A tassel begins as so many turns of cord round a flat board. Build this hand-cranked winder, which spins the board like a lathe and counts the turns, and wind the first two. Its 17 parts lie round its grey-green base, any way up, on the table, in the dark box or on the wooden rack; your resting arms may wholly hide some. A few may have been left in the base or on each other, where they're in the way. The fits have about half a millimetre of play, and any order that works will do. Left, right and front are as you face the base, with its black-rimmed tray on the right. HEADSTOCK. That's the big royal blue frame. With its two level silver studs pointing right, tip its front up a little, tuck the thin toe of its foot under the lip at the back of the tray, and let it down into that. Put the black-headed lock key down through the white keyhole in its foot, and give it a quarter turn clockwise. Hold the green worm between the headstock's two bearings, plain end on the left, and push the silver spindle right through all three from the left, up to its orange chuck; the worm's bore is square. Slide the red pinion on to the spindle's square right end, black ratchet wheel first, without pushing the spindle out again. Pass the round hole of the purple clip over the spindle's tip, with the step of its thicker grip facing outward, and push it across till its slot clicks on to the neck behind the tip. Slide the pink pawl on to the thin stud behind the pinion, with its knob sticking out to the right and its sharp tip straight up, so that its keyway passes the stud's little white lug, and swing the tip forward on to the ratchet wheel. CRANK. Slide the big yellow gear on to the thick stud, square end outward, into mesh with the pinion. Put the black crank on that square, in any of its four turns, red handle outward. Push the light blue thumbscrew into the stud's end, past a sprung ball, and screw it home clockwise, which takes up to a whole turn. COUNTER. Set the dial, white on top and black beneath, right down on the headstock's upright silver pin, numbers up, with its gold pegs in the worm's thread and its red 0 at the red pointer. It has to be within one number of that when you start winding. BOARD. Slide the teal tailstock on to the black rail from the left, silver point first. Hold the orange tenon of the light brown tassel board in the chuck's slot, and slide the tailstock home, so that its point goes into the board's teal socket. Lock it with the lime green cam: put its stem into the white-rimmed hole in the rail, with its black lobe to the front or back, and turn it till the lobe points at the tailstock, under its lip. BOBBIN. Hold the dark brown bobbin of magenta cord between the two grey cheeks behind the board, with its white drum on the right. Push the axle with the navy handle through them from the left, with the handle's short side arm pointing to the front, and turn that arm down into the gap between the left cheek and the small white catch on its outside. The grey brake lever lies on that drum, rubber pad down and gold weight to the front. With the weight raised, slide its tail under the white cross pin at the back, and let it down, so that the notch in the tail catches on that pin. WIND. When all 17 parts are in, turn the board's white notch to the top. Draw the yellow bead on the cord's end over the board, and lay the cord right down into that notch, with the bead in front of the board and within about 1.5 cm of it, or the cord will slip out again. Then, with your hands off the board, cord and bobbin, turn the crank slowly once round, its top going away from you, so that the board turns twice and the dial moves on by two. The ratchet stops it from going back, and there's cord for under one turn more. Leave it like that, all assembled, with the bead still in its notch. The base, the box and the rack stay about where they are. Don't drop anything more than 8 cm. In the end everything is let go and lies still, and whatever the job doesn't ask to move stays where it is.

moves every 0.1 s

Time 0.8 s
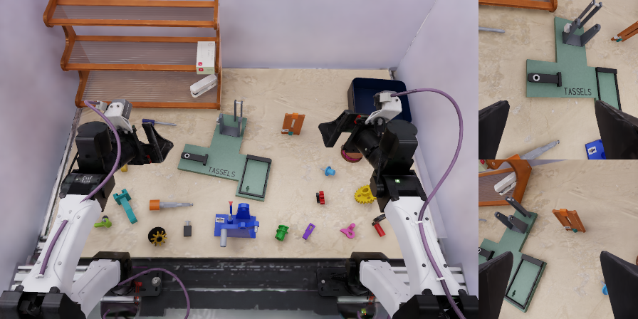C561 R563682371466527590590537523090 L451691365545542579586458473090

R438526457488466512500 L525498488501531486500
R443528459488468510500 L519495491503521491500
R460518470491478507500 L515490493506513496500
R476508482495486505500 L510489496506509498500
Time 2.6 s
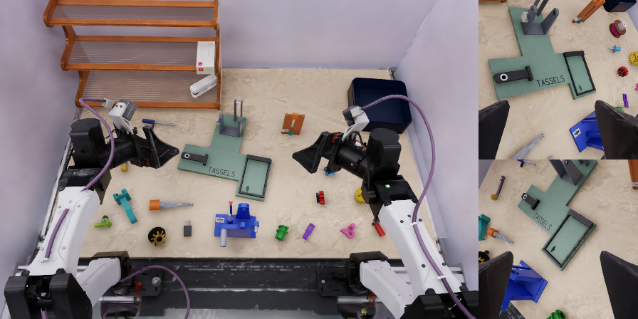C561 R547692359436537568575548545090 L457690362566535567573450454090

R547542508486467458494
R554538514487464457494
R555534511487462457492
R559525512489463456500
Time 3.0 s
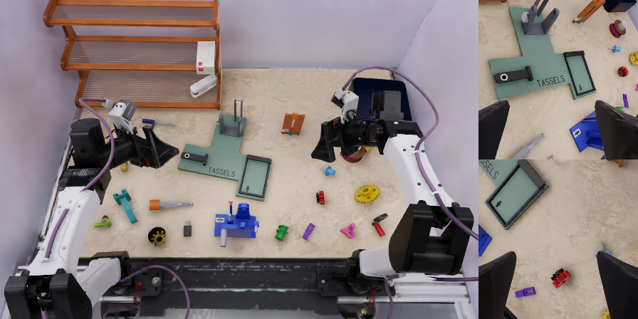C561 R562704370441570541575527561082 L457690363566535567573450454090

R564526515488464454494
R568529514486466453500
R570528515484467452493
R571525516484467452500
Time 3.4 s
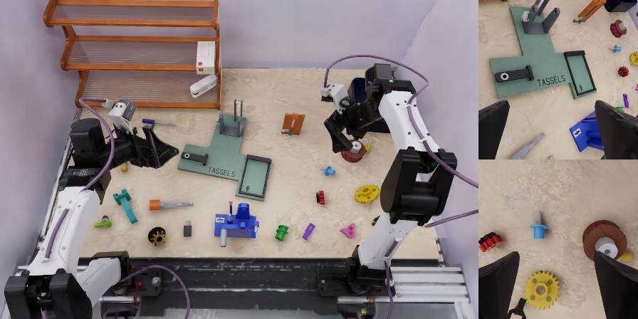C561 R579714380466592519560505580075 L457690362565535567574450454090

R562524518484470457494
R551523520485473463500
R534513510488480474500
R523502499491487483500
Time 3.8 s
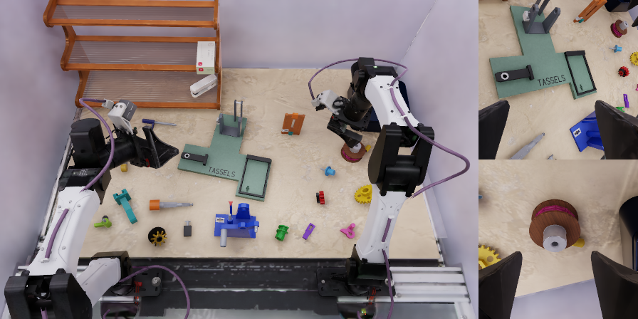C561 R591724389493600505541498591071 L457691362565536567574450455090

R516492490494493490500
R511486491496496494500
R508487492497497496500
R507487493497498497500
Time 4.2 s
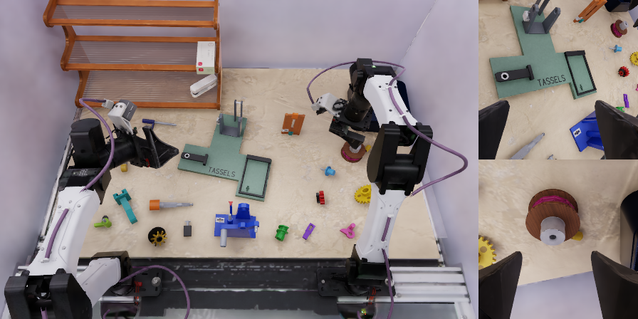C561 R593723389498600502537499593071 L457691362565536567574450455090

R505490493498498497500
R504493493
R502496494
R501496496
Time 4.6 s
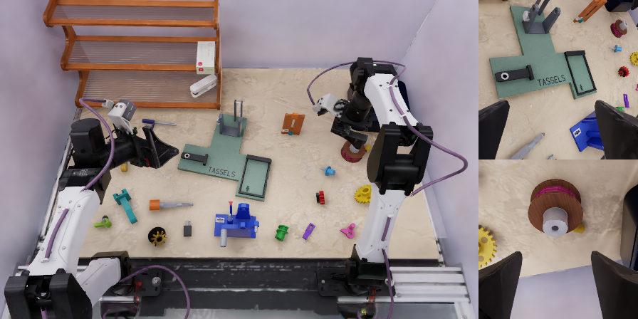C561 R594722387501600500536500593071 L457691362565536567574450455090

R500497498
R500497500
R500497500
R500497500
hold
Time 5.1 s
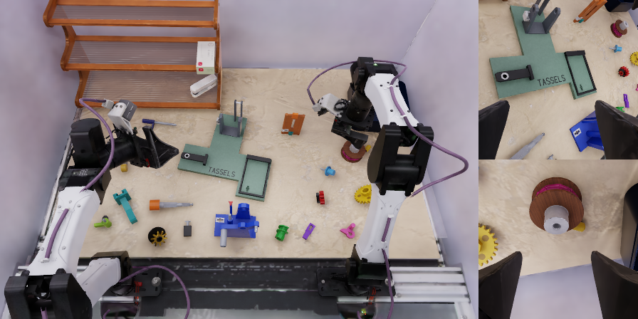C561 R594721387501600500536499593071 L457691362565536567574450455090

hold
R500502500
R500504500
R500504500
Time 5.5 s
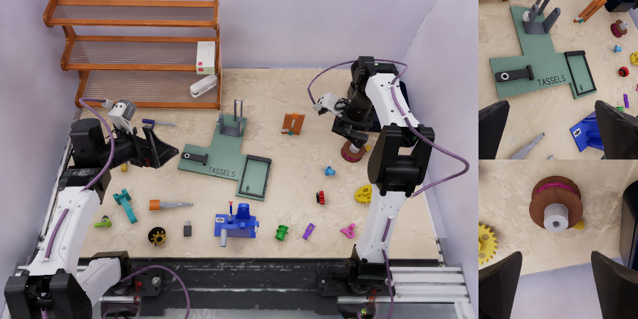C561 R594720387501600501536499593071 L457690363565535567574450454090

R500504500
R499503501
R499502502
R500502502
R500502501
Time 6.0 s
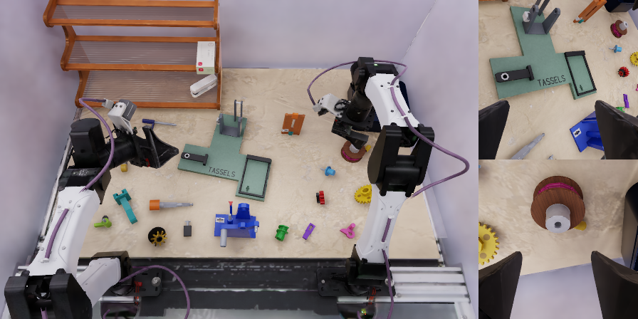C561 R594720386501600500536500593071 L457690363565535567574450454090

R502504500500496500483
R504508499500492500483
R504507499500492500488
R503503501501494500500
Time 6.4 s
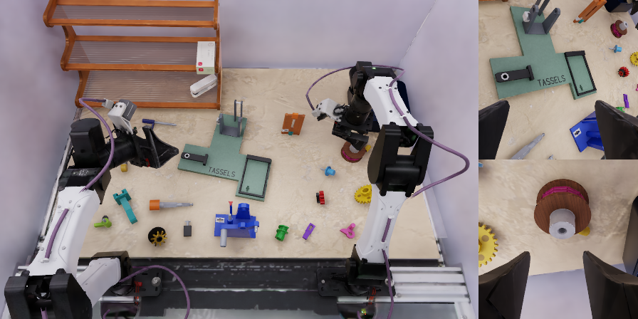C561 R594723385501600498531502595054 L457690363565535567574450454090

R502496504503496500500
R502495503503498500500
R502506506504498500500
R502514508505499500500
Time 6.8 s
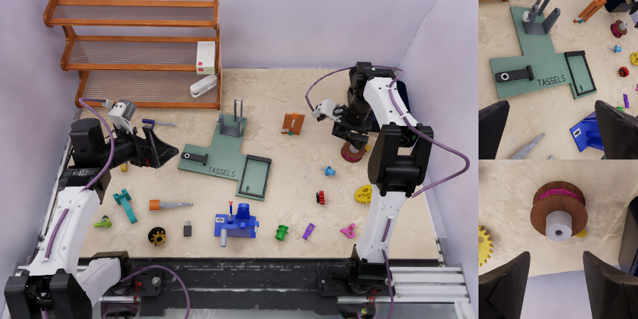C561 R595725386501600499529501596054 L457690363565535567574450454090

R502518509505499500500
R502518508504499500500
R502516507503500500500
R502515504
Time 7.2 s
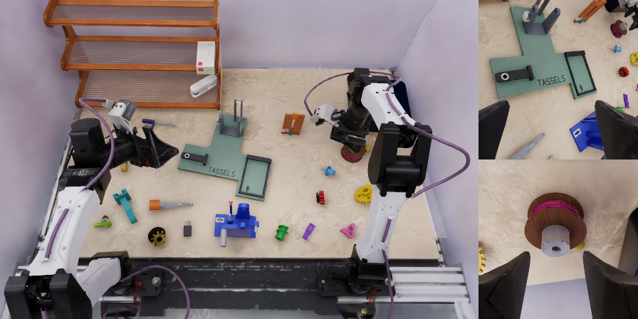C561 R595730387501600502529498596054 L457690363565535567574450454090

R502514502
R502513501500500500500
R502512500
R502511500499500500500
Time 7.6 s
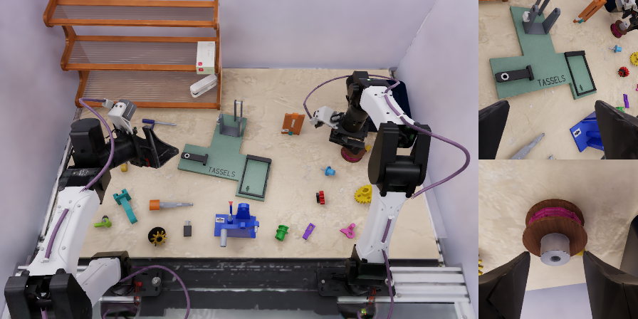C561 R595733387501600502529497596054 L457690363565535567574450454090

R502513498
R502512498497500500500
R502511498
R502509499
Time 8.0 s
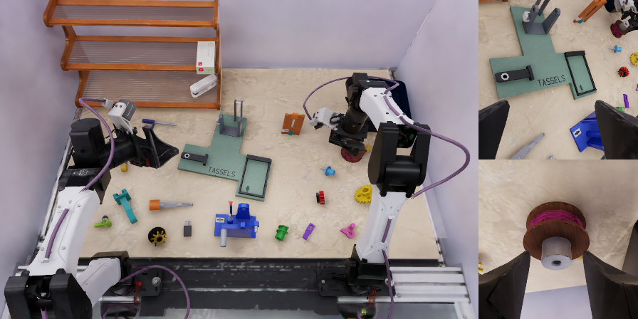C561 R595734386501600502529498596054 L457690363565535567574450454090

R502509499
R502509499
R502509499
R502509499
R501507500
R501503501
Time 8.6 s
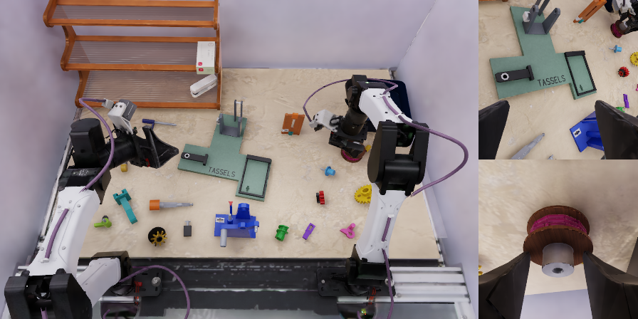C561 R595736386501600500529500596054 L457690363565535567574450454090

hold
R500500502
R500500502
R500500502
hold
R500500501501500500460
R500500500501500500460
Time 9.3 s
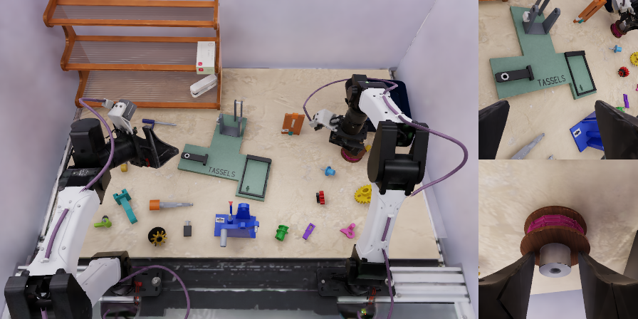C561 R595736387501600501528499596037 L457690363565535567574450454090

R500500500500500500460
R499500498500500501471
R499500498500500501471
R499500498500500500471
R499500498
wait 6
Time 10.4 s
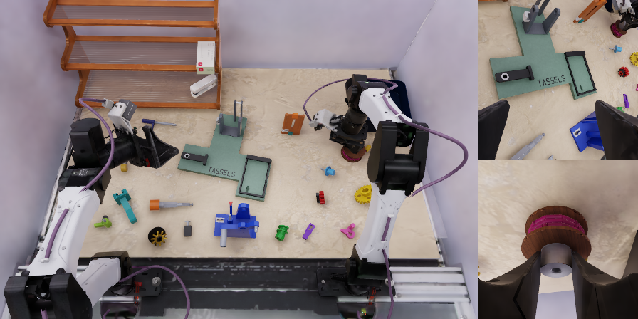C561 R595736387501600501528499596030 L457690363565535567574450454090

hold
hold
hold
R500492497499506501490
R500484495498511501490
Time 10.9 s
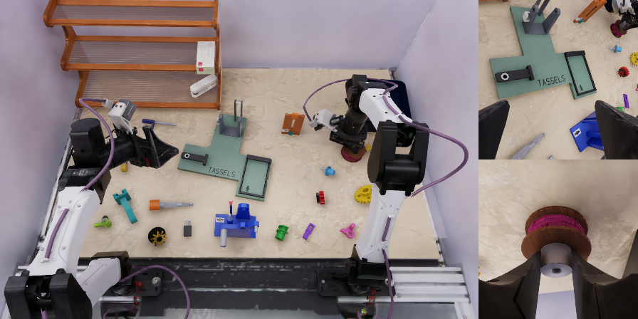C561 R595736386501600501529499596030 L457690363565535567574450454090

R499484496499529501490
R498484497499546501490
R499486503501555501490
R501492505501558501490
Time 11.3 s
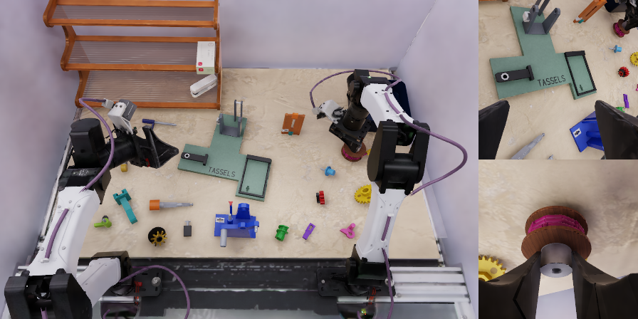C561 R594733386501600501560499580030 L457690363565535567574450454090

R502496503500557501490
R501496503499557501490
R501494504500556501490
R501493506501556501490
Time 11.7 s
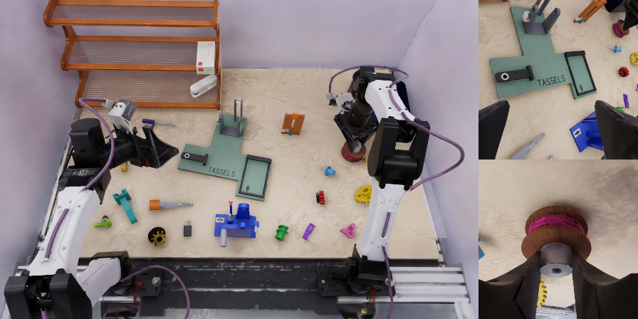C561 R595733386501600500591499541030 L457690363565535567574450454090

R501493505501556501490
R501494506501556501490
R501494506501556501490
R501495507501556501490
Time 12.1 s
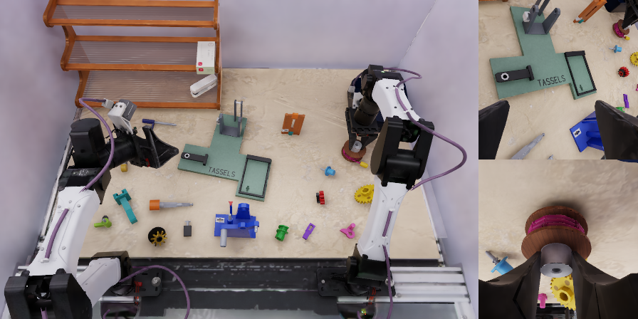C561 R596733386501600500600499492030 L457690363565535567574450454090

R502494507501556501490
R502494508501556501490
R503494508502556501490
R503494508502556500490
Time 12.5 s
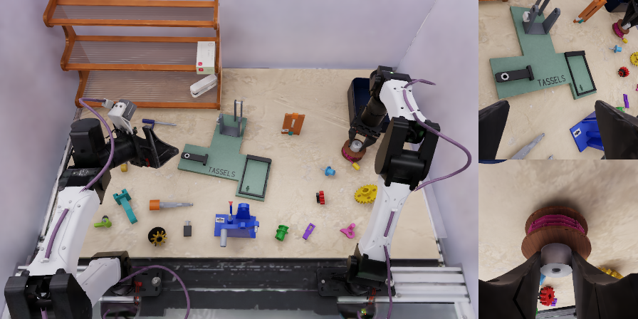C561 R596733387500600499583499445030 L457690363565535567574450454090

R502494507502556500490
R503494506502556500490
R504491506504552500490
R506487507506548499490
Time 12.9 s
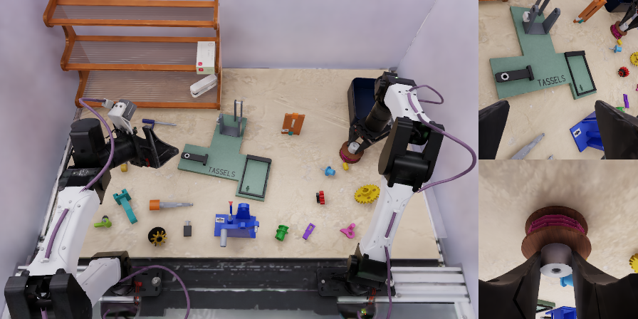C561 R596736386498600497548498413030 L457690363565535567574450454090

R507491506505537498490
R508496506504528498490
R507498506503518497490
R507501504502511497490
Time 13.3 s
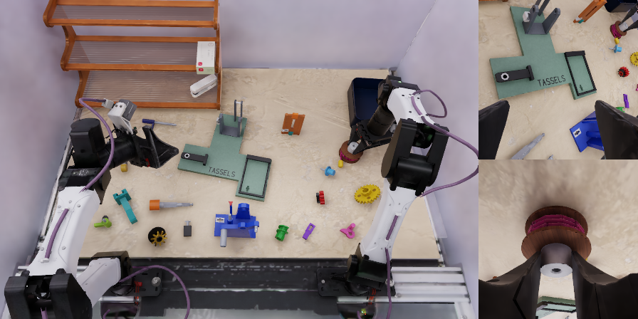C561 R595736386497600498526499403030 L457690363565535567574450454090

R507501503502507497490
R508501502501505497490
R507501502501504498490
R508500502500503498490
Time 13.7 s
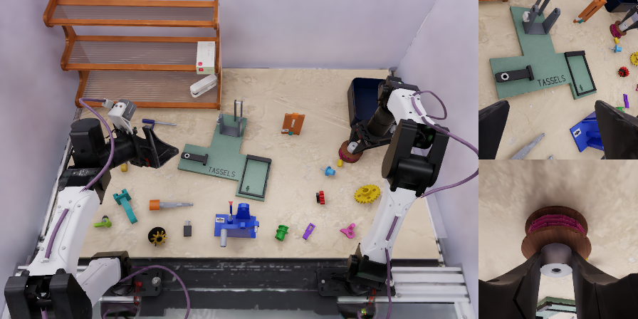C561 R595736386497600499523500403030 L457690363565535567574450454090

R507500502500503498490
R507500502500503498490
R507500501500503498490
R507500501500502498490
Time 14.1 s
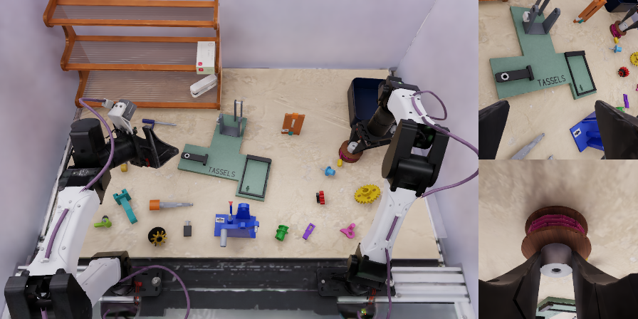C561 R596736386497600499522500402030 L457690363565535567574450454090

R507500501
R505500501
hold
R499500502
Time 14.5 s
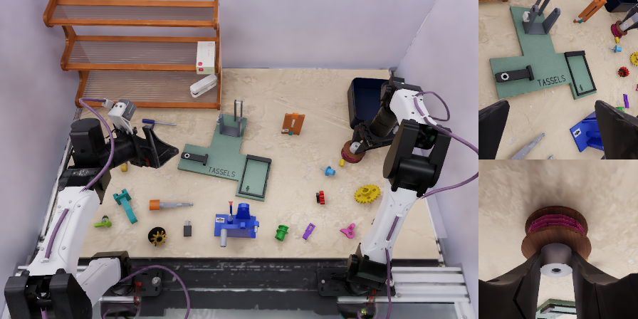C561 R598736386498600499520500402030 L457690363565535567574450454090

R499500502
R499500502
R499500502
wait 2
R501500502
hold
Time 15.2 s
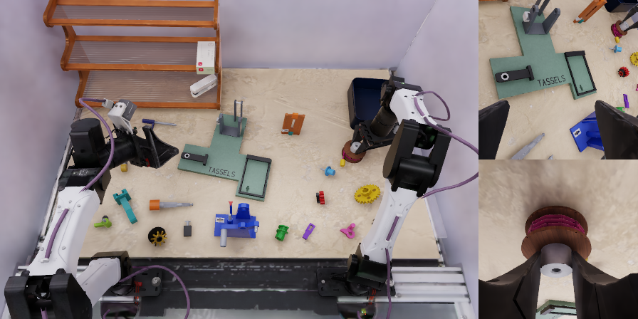C561 R598736386499600499520499402030 L457690363565535567574450454090

hold
R500500501500500500524
R500500501500500500524
R500500500500500500523
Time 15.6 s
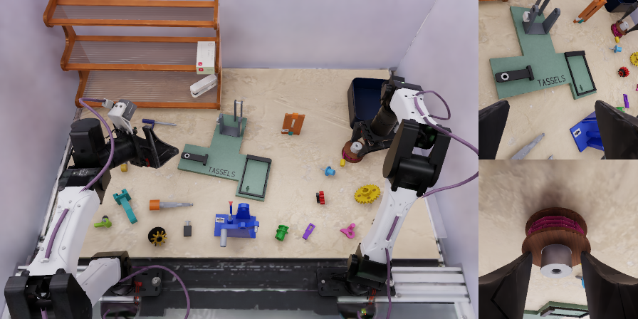C561 R599736387500600499520499402051 L457690363565535567574450454090

R498500500
R497500500
R497500500
R497500500
R497493497499500502500
R496486494498500502500
R497474497499500502500
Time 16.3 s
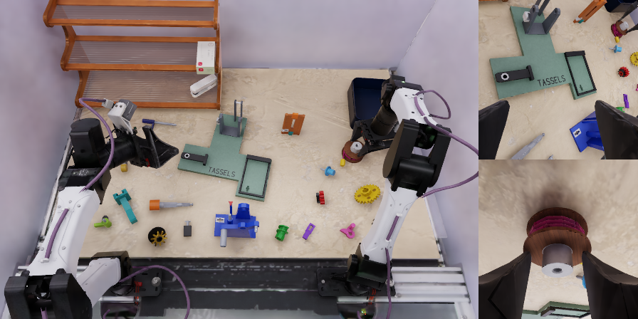C561 R599735387501600499520499402052 L457690363565535567574450454090

R498462500501500501500
R497467499
R496477496
R495486491498500502500
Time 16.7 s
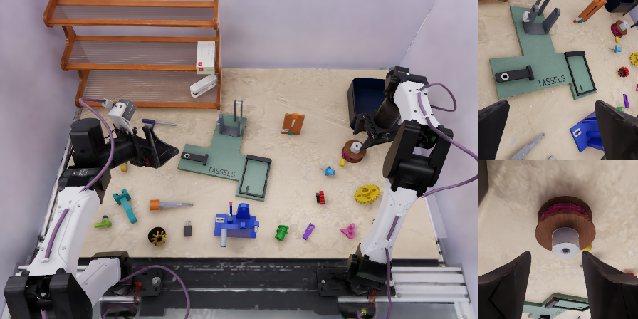C561 R599729389501600501520501402052 L457690363565535567574450454090

R496488492
R496488494
R496489496
R497490497
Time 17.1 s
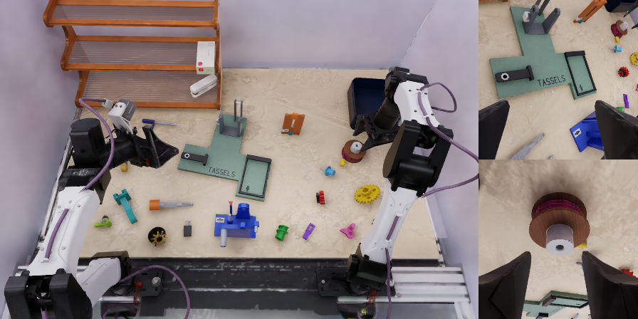C561 R599728387500600499520499402052 L457690363565535567574450454090

R497490498
R498491500
R499491501
R500493501
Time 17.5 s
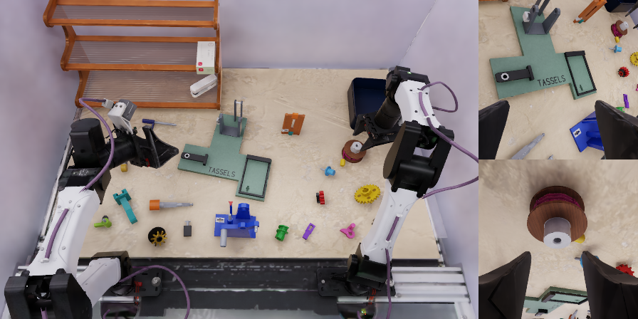C561 R598726387499600499520499402052 L457690363565535567574450454090

R500497501
hold
R500503500
R500503500
R500503500
R500503500
R500503500
R500503500
R500503500
R500503500
R506501513515486492505
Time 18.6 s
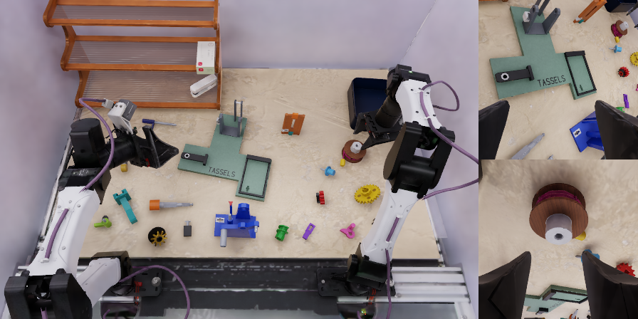C561 R598726387499600500520500402053 L457690363565535567574450454090

R511499525531472484505
R511495521538462478508
R512484522542459474505
R512479524543459472509
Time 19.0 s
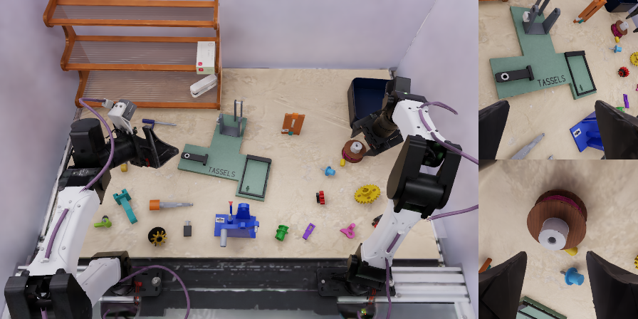C561 R598727385507596528548521415062 L457690363565535567574450454090

R511482522542459472506
R509485519540459472508
R506484517540458473505
R504480517542458474508
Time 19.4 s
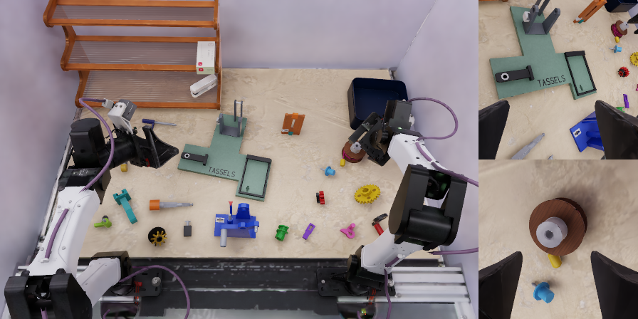C561 R598727382509580559579530447071 L457690363565535567574450454090

R503476517544457474505
R503474515545458474508
R500472513546457473506
R497471510546456472509
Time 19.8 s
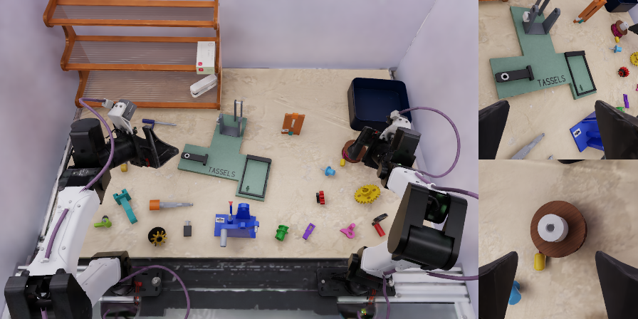C561 R598728380495557582596526487081 L457690363565535567574450454090

R495470506546455472505
R500482501539462476508
R503499494530468481505
R501505494520477486500
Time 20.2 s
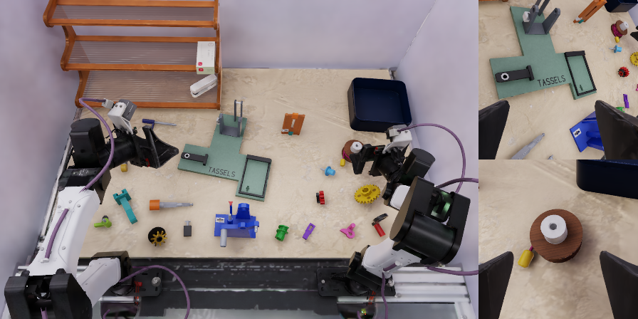C561 R600728378476534591597510521089 L457690363565535567574450454090

R497500497514484490500
R495490503512489492500
R497490505510493493500
R498495503507495495500
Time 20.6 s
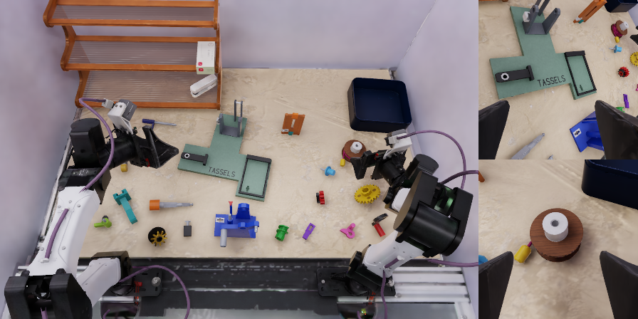C561 R600727378471528591595503530089 L457690363565535567574450454090

R498497502505496496500
R499500500503497498500
R499502499
R499502499
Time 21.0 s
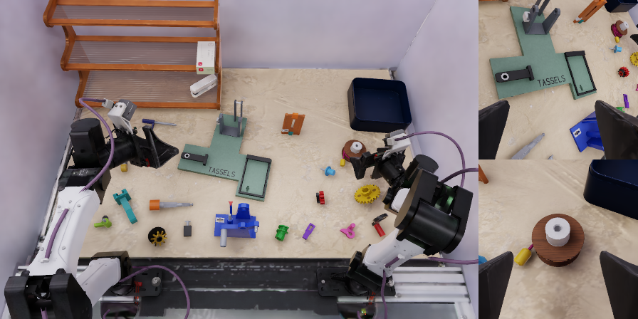C561 R599726378468525591594499533089 L457690363565535567574450454090

hold
hold
hold
R500504501500505501500
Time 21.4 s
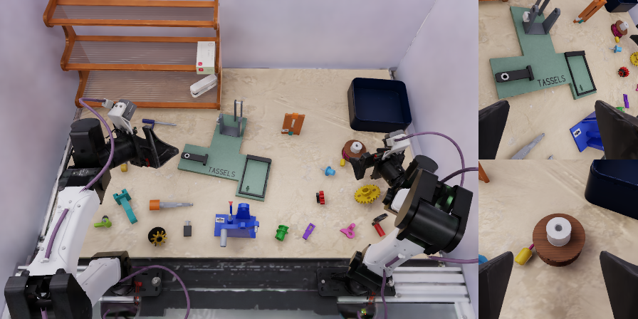C561 R599726378468525591594499534089 L457690363565535567574450454090

R500508502500510501500
R501508502500510501500
R503504504500508501500
R506496506501506500500
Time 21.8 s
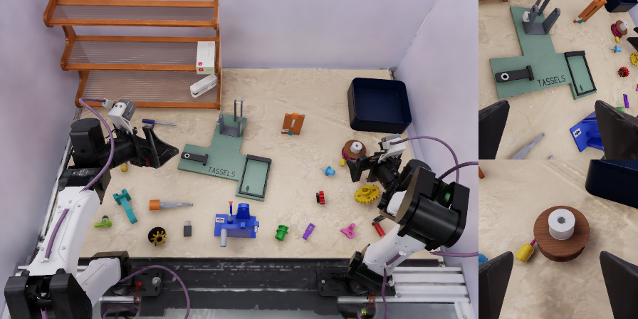C561 R598729377472526592596500529089 L457690363565535567574450454090

R506495505501505500500
R504501514502505500500
R502505522503505499500
R501506524503505499500
